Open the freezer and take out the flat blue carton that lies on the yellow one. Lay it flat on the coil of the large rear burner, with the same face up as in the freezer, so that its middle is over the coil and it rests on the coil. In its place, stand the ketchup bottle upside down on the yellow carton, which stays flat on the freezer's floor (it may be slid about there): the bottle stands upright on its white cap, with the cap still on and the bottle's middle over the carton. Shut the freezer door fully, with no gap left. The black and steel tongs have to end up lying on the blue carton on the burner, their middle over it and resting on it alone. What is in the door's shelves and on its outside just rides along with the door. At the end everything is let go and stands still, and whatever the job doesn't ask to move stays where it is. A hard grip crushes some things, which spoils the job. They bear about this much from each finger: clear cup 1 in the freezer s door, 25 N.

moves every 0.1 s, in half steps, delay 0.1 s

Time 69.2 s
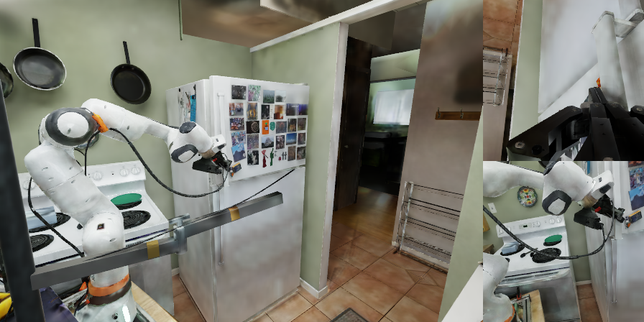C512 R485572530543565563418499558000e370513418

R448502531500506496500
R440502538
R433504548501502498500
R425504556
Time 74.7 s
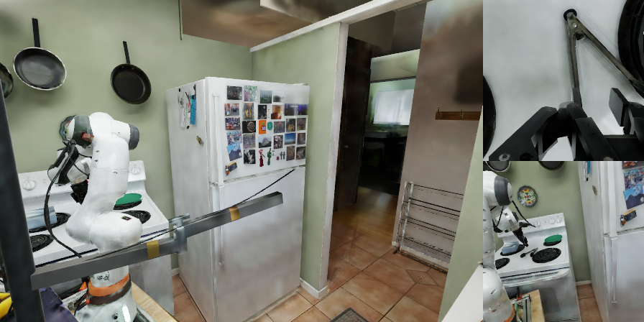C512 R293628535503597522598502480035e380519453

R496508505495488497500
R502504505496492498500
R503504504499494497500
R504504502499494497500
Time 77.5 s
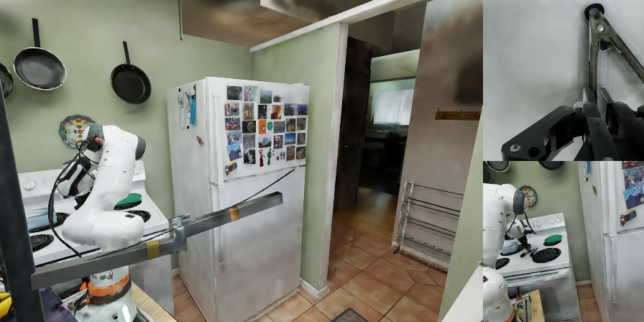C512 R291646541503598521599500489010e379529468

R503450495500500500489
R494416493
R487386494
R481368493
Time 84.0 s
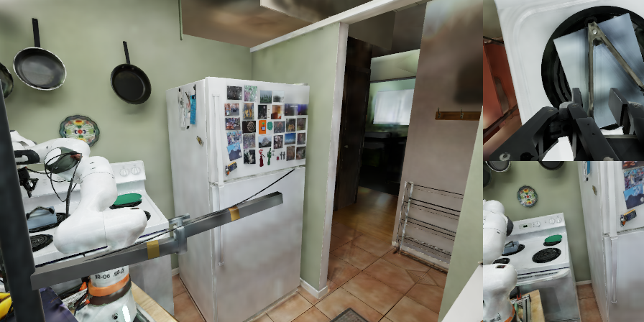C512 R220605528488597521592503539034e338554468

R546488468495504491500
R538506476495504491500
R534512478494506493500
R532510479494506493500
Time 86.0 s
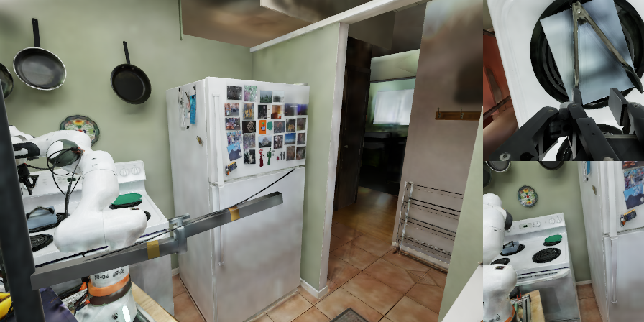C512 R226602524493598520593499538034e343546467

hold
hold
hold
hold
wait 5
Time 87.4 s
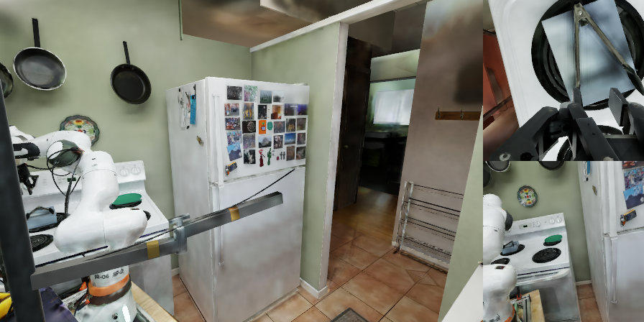C512 R226602524493598519593500538034e343547467

done
